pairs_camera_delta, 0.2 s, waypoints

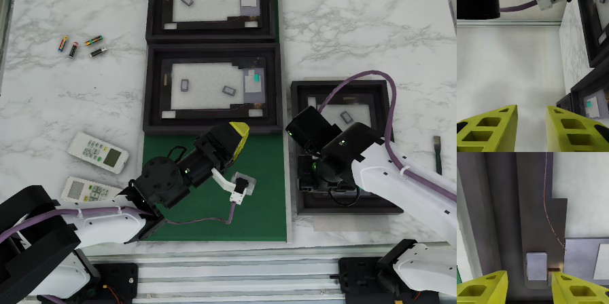R 183 61 823, 2 25 97, 100 2 -3, 32. L 28 -40 737, 76 -61 20, 0 31 95, 20. Camera 856, -3 -30 -95

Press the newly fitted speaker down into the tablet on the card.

R: position x=-1 y=+2 z=+0 rotation rx=-1.2 ry=-0.4 rz=-1.5 grip=+1 | L: position x=+0 y=-1 z=+0 rotation rx=+0.5 ry=-0.4 rz=-0.5 grip=+1
